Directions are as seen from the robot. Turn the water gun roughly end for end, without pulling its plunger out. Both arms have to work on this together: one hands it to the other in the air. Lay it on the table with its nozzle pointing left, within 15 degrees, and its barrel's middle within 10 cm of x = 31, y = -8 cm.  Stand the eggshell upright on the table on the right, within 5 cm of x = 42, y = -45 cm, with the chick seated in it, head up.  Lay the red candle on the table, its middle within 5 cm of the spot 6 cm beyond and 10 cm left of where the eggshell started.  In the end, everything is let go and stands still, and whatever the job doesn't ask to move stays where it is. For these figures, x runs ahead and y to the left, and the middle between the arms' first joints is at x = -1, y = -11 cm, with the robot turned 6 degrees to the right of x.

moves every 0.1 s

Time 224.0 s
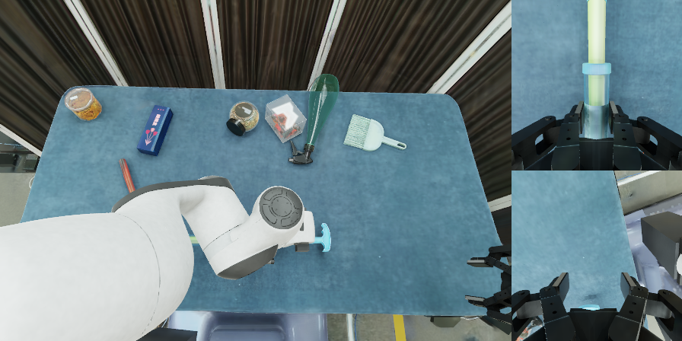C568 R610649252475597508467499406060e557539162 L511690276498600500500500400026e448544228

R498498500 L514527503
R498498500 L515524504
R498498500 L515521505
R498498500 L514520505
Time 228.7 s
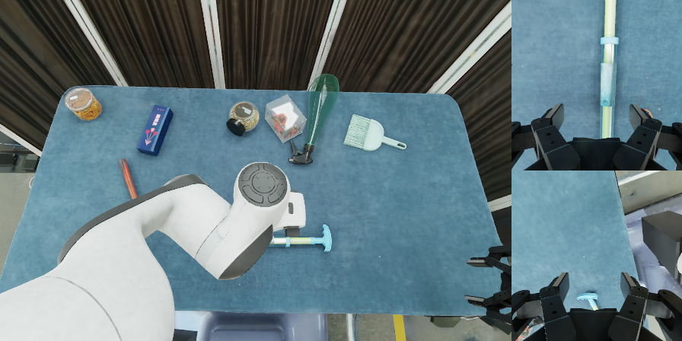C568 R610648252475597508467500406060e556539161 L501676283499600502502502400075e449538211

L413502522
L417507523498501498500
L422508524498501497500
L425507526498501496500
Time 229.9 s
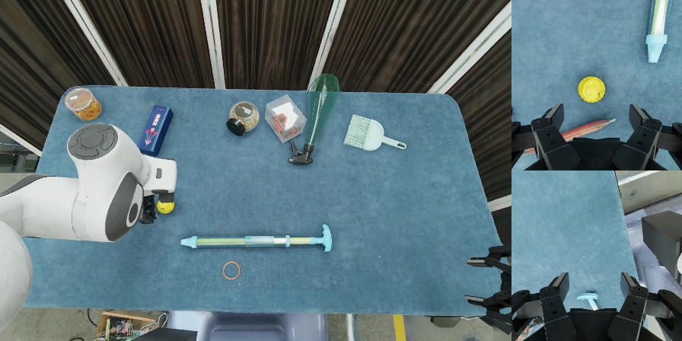C568 R610648252475597508467500406060e556539161 L439678300497600501504502400075e439538212

L499515511498504497500
L501511510499504497500
L501509510499503497500
L500508509499503497500
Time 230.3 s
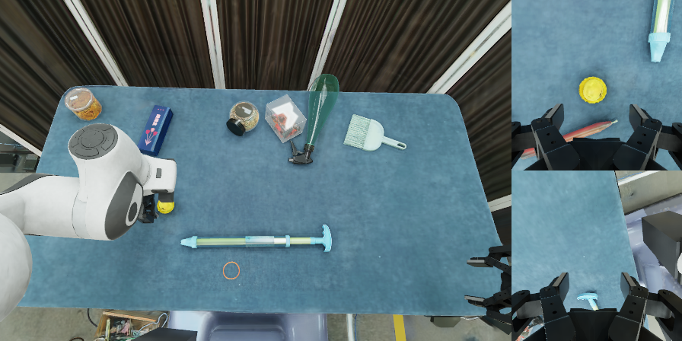C568 R610648252475597508467500406060e556539161 L439680301497600501503501400075e437538215

L500508508499503497500
L500508507499502497500
L500508505499502498500
L500506503
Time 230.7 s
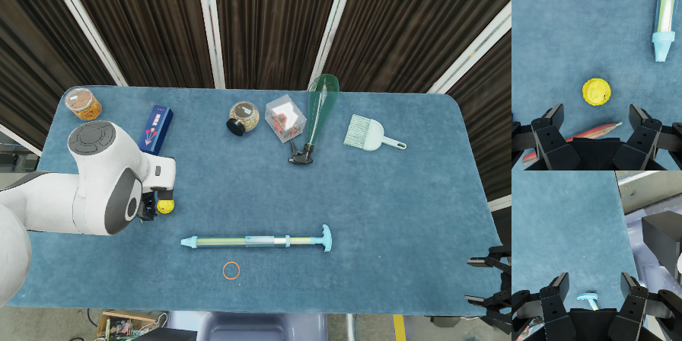C568 R610648252475597508467500406060e556539161 L439681302500600501501501400075e436539217

L500503501
hold
L500497499
L500497499
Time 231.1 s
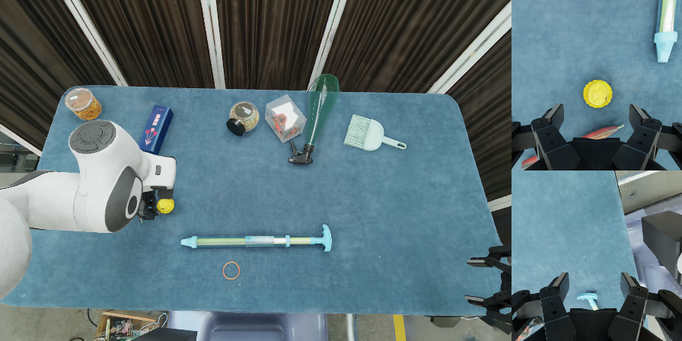C568 R610648252475597508467500406060e556539161 L440683303500600500501500400075e435540219

L500497499
L500497498
L500497498
L500497498
L500497498
L500497498
L500497498
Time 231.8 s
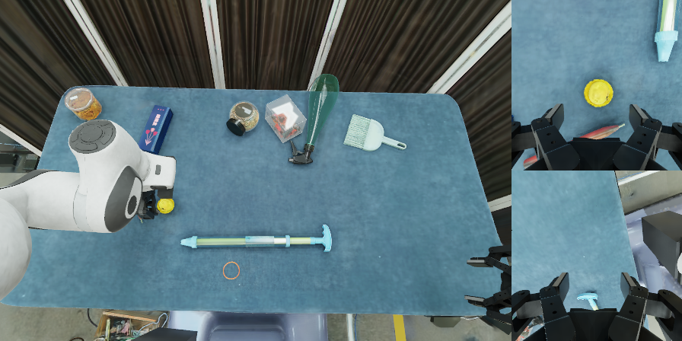C568 R610648252475597508467500406060e556539161 L439682303500600501500501400075e435540219

L500498497
L500499497
L501501496
L501501496
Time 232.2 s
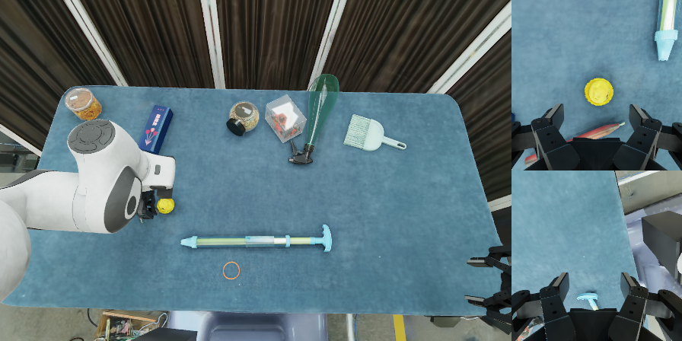C568 R610648252475597508467500406060e556539161 L439682303500600501500501400075e435539218

L501501497
hold
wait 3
L501507500
L501515500
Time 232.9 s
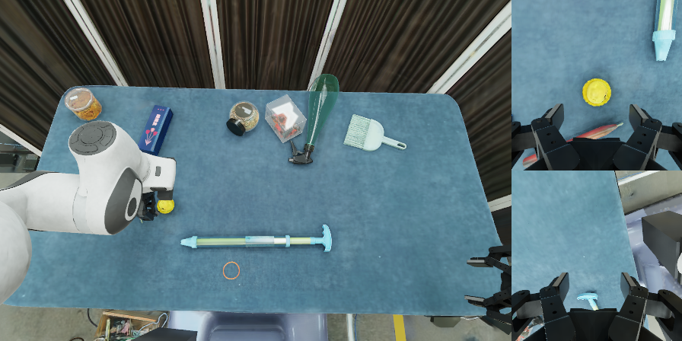C568 R610648252475597508467500406060e556539161 L439682302499600500500500400075e435539219

L501530500
L502543502
L503551503
L504553504499499496500
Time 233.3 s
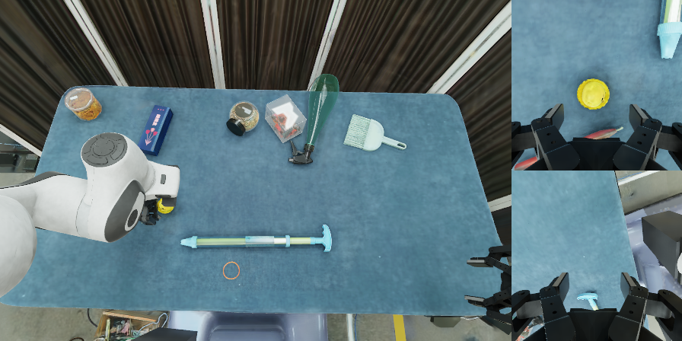C568 R610648252475597508467500406060e556539161 L439689301497600501500501400075e432541224

L504546505498499496500
L503537507499499497500
L502524511
L501515512
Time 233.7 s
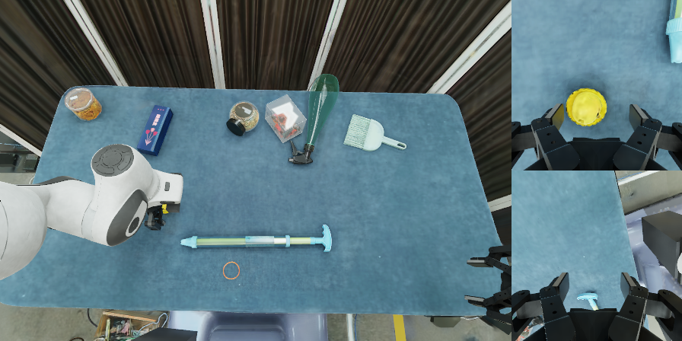C568 R610648252475597508467500406060e556539161 L439698299498600499500499400075e429545232

L501510511
L500509511
L500509509
L500509509
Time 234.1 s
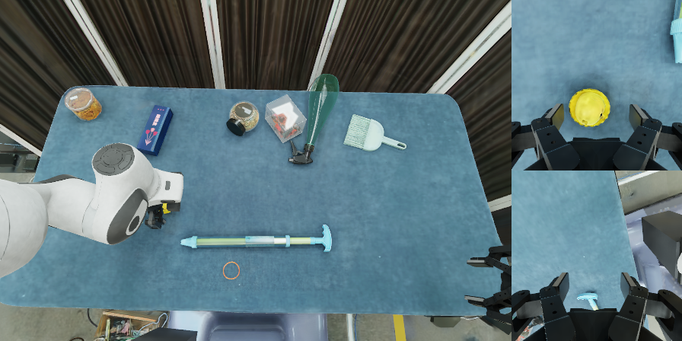C568 R610648252475597508467500406060e556539161 L439698301498600500500500400075e428546233

L501509508500500498460
L501508506500500498460
L501506503500500499460
L500503501500500499460
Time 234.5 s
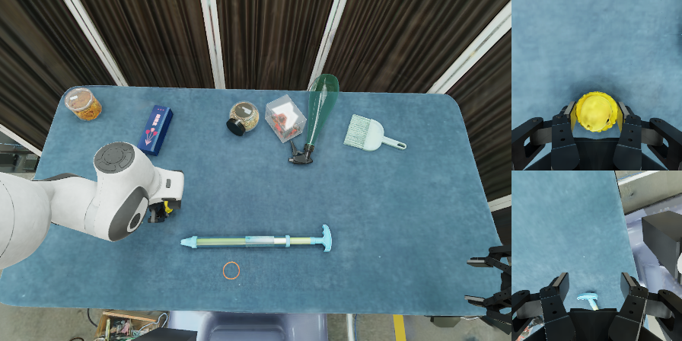C568 R610648252475597508467500406060e556539161 L440700302500600500500500400045e427547235

L500500500500500500460
L500500500500500500460
L500500499500500500460
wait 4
L500496499
L500491499
L500481499
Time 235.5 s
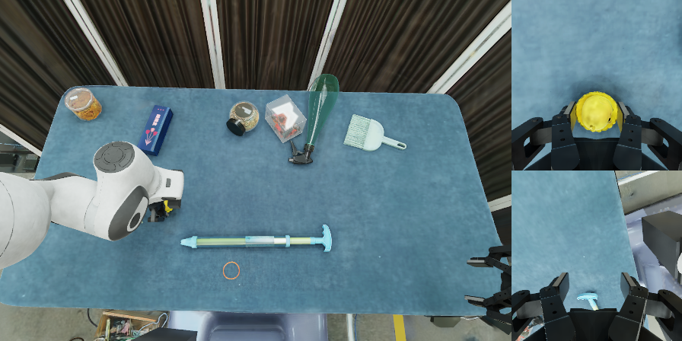C568 R610648252475597508467500406060e556539161 L440700303500600501500501400045e428547235

L500472498
L499464496
L497458494
L495460492
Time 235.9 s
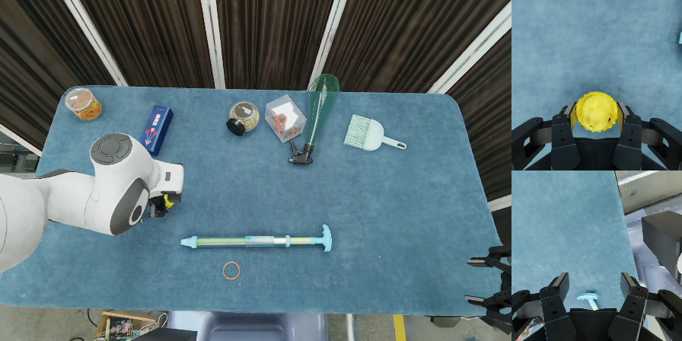C568 R610648252475597508467500406060e556539161 L441694305501600501502501400045e429545231

L494465490
L495475488
L496484486
L497490485
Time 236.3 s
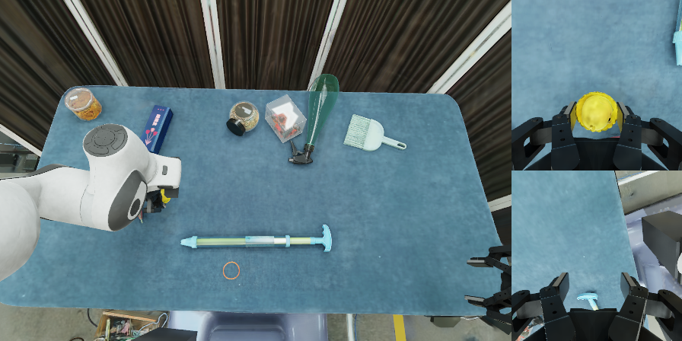C568 R610648252475597508467500406060e556539161 L440689306499600502501502400045e431542227

L497492484
L497492485
L497492485
L497491488
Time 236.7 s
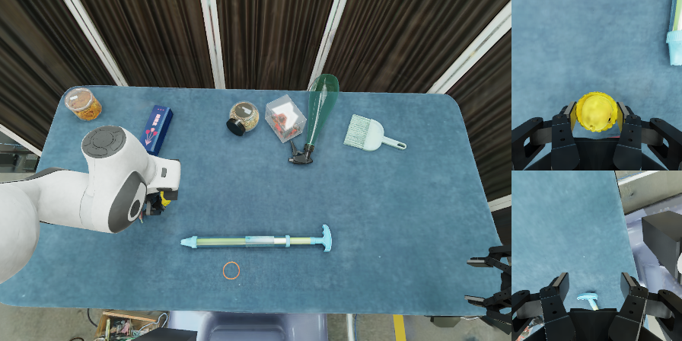C568 R610648252475597508467500406060e556539161 L440689304500600500501500400045e432542226

L497491492
L498492496
L499495499
hold
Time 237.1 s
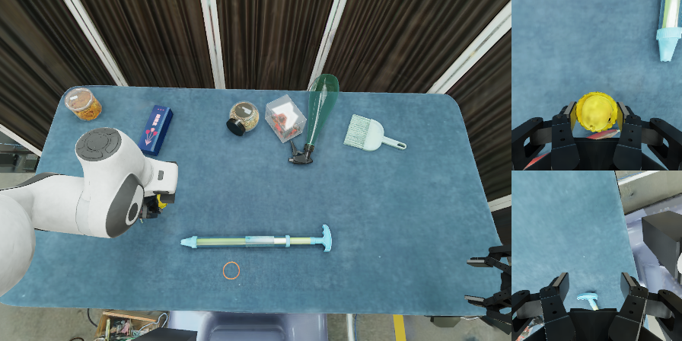C568 R610648252475597508467500406060e556539161 L439686302499600500500500400045e433540222

L501502502
L501503502
L502503502
L502503502
L502503502
L502503502
L502503502
L501503502
L501503502
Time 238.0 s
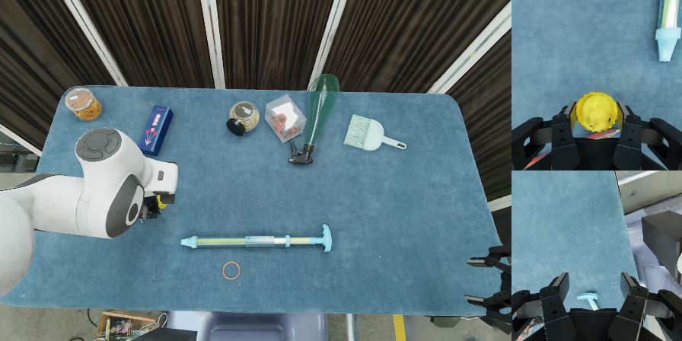C568 R610648252475597508467500406060e556539161 L439686301499600500500500400045e433540222

L501502503
L501501504
L500500504
L500500503
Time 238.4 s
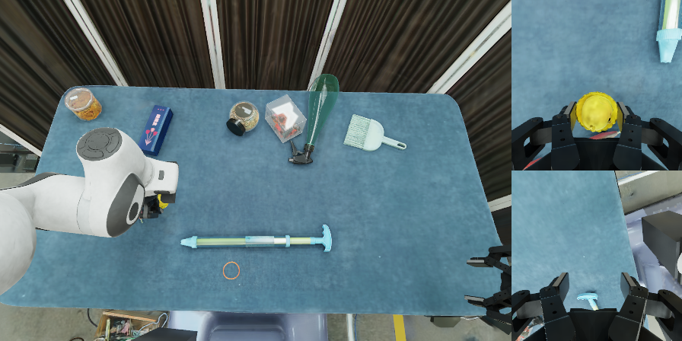C568 R610648252475597508467500406060e556539161 L440687302500600500500500400045e433541223

hold
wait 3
L507499500
L515498500
L532497499
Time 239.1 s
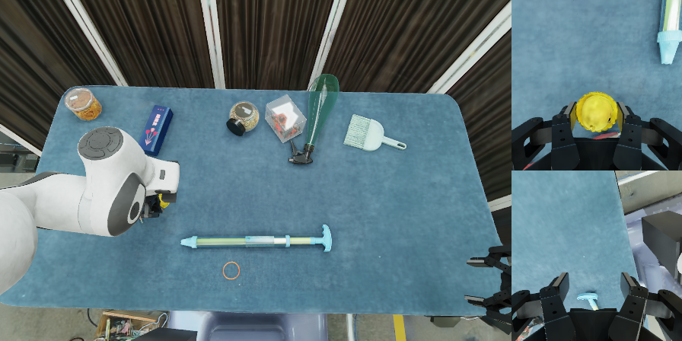C568 R610648252475597508467500406060e556539161 L441687302500600500500500400045e433541223

L546495499
L564494498
L574492497
L579492496
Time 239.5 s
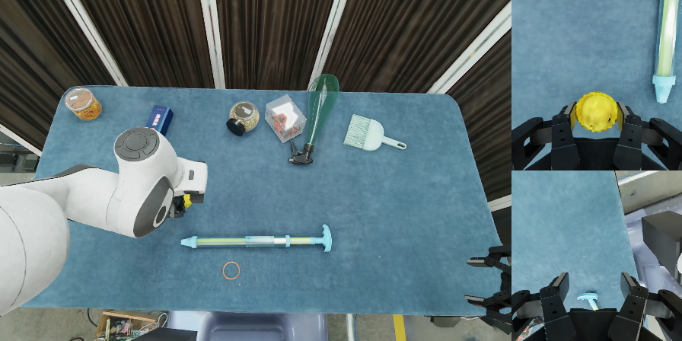C568 R610648252475597508467500406060e556539161 L459685302501600501499501400045e437541223

L580492496
L578492496
L576493498
L574494499
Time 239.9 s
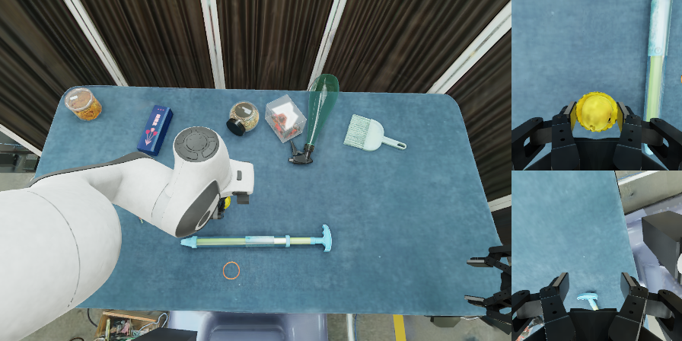C568 R610648252475597508467500406060e556539161 L484682301502600501499501400045e442542225

L574495500
L574496500
L575497500
L575498501
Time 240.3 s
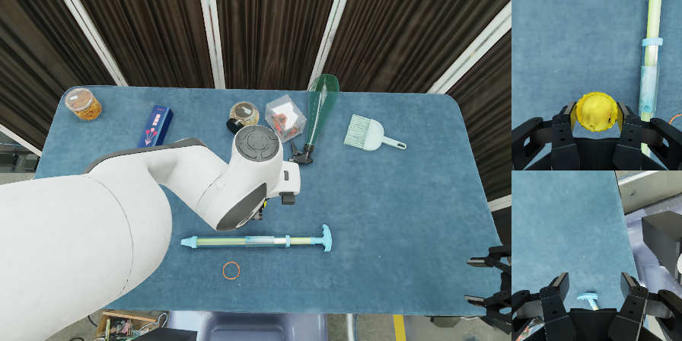C568 R610648252475597508467500406060e556539161 L508680300502600500499500400045e447545230

L576499501
L576500503500499503490
L575501504500499503490
L575502506501499503490
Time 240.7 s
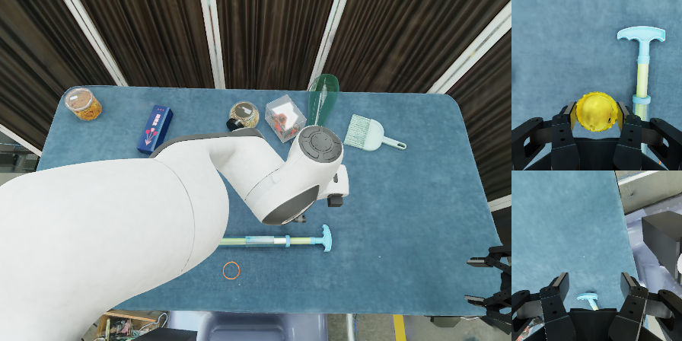C568 R610648252475597508467500406060e556539161 L532679298503600499499499400045e454551238

L575502507501498503490
L575502507502498503490
L576501507502498504490
L571500508502498504490
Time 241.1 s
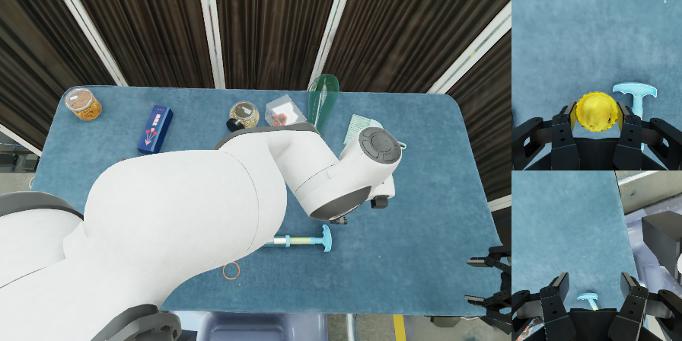C568 R610648252475597508467500406060e556539161 L555680297503600497499497400045e465559244

L568499509503498503490
L560502511503498503490
L553505511503498503490
L542512511503498503490
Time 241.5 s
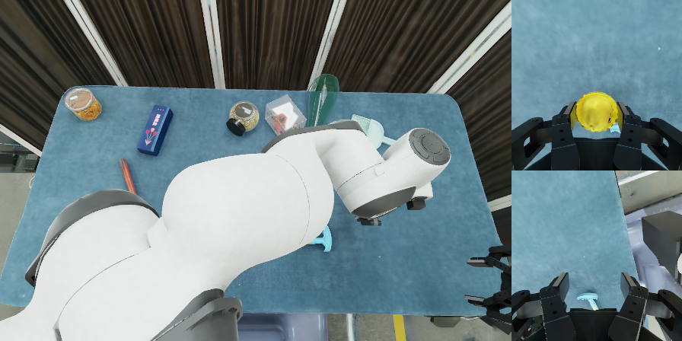C568 R610648252475597508467500406060e556539161 L574681296502600496498496400045e476569248

L535518511504498503490
L524522511504498503490
L517523510504498503490
L510521510504498503490
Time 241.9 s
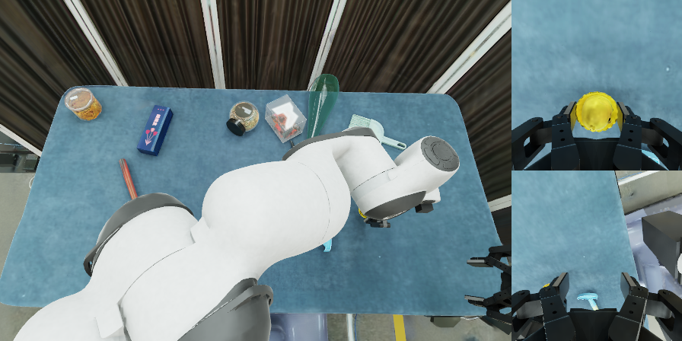C568 R610648252475597508467500406060e556539161 L581690297501600496498496400045e482578250

L507518510504497502490
L505514510505497502490
L504511510505498501490
L504508509505498501490
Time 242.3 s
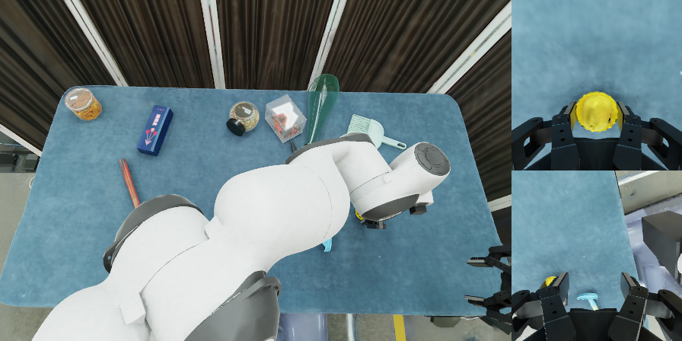C568 R610648252475597508467500406060e556539161 L581697297500600495499495400045e485583251

L504507508505498501490
L505506508505498501490
L505505508506498501490
L505501508506498501490
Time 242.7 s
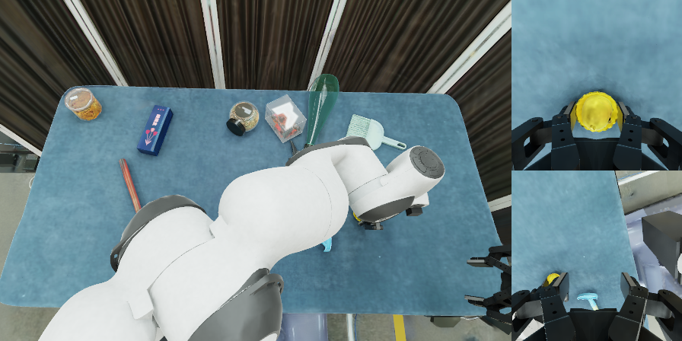C568 R610648252475597508467500406060e556539161 L581700297500600495499495400045e485585251

L505498508506498501490
L504498508505498501490
L504498508505498500490
L503498508505498500490
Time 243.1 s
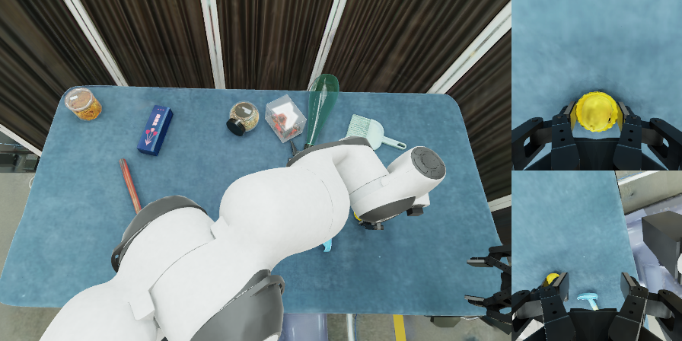C568 R610648252475597508467500406060e556539161 L582700297500600496499496400045e486585251

L503498508505498500490
L503498506504499501490
L502498504
L502498502501500500525
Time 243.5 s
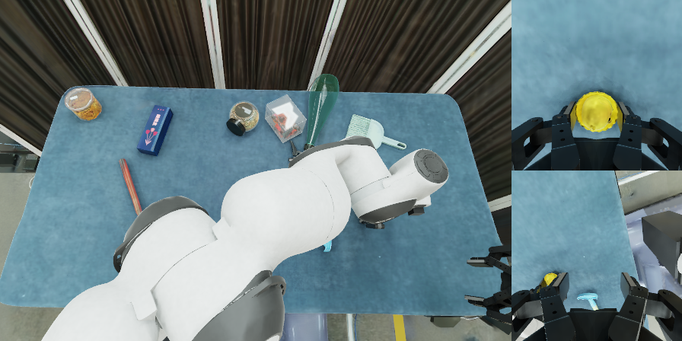C568 R610648252475597508467500406060e556539161 L582700299500600500500500400045e486585251

L500497501500500500525
L499497500500500500525
L499496500500500500518
L499491499500500501505
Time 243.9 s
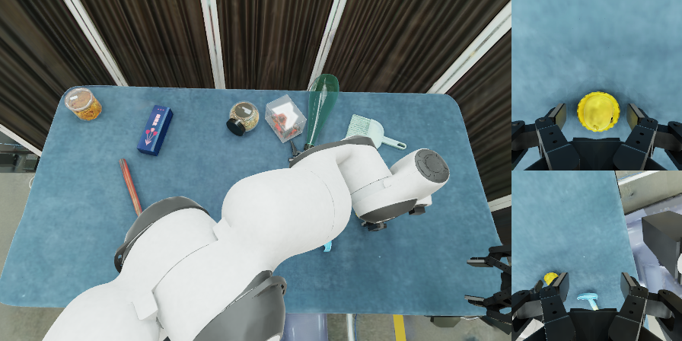C568 R610648252475597508467500406060e556539161 L583700299500600500500500400070e486585251

L498485499
L498472498
L497461497
L496449495
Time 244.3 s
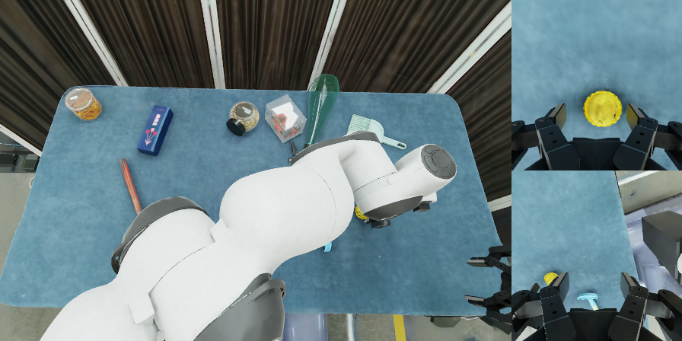C568 R610648252475597508467500406060e556539161 L584694301500600502500502400070e486583250

L495443494
L494446492
L494452490496500500500
L494464489495499499500
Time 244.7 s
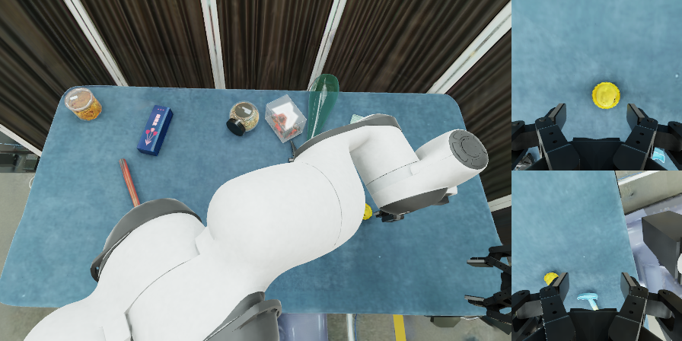C568 R610648252475597508467500406060e556539161 L584679302499600505500505400070e484577247

L493475488494500499500
L493486488494500499500
L493493488494500500500
L493496487494501500500
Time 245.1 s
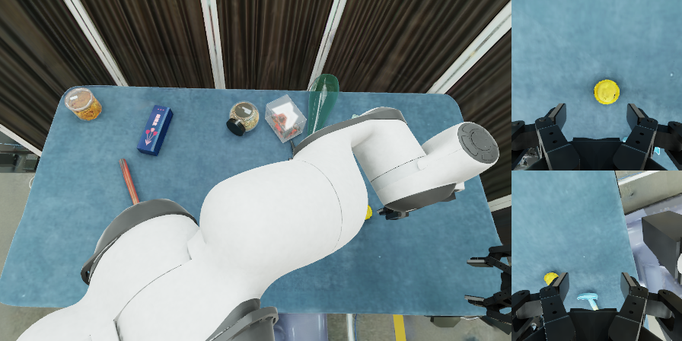C568 R610648252475597508467500406060e556539161 L584675302499600505501505400070e483575246

L494496487494501500500
L494496487494501499500
L495496487494501499500
L494496490495501499500
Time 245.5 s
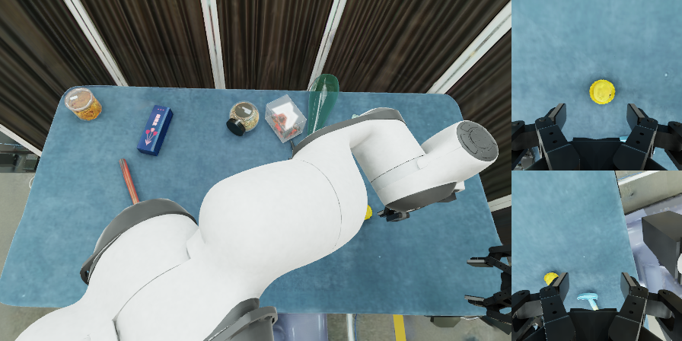C568 R610648252475597508467500406060e556539161 L584675301500600502502502400070e483575246

L494496493497502500500
L495497496
L497498497
L499500498
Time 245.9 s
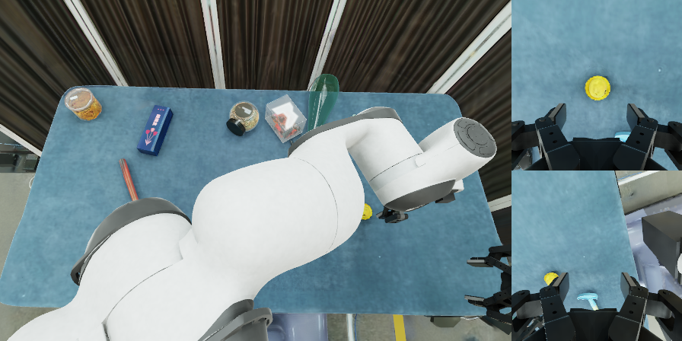C568 R610648252475597508467500406060e556539161 L582674299500600500500500400070e482573246

hold
hold
L501501501
L502501502
L502501502
L502501502
L502501502
L502501502
L502501502
L502501502
L502501502
L502501502
L502501502
L501501502
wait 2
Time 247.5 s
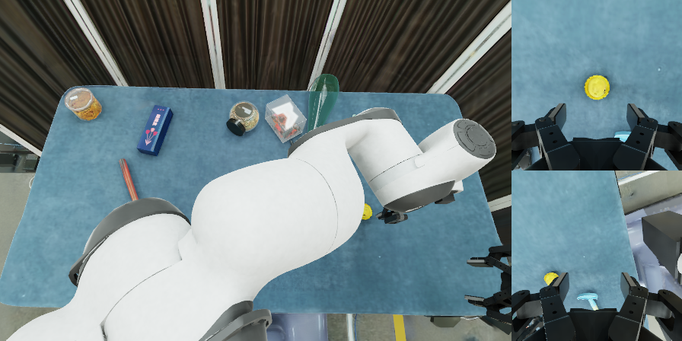C568 R610648252475597508467500406060e556539161 L582674299500600500500500400070e482573246

hold
hold
hold
hold
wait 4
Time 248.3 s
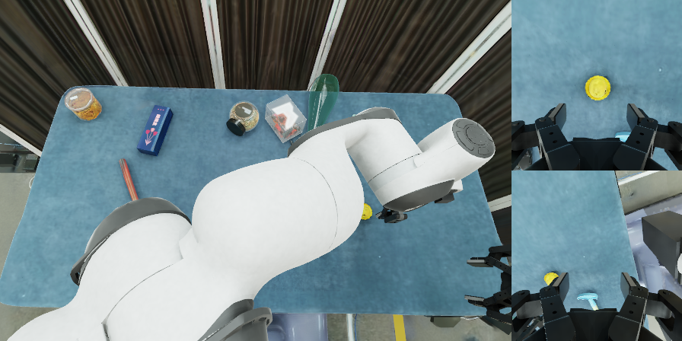C568 R610648252475597508467500406060e556539161 L582674299500600500500500400070e482573246

done
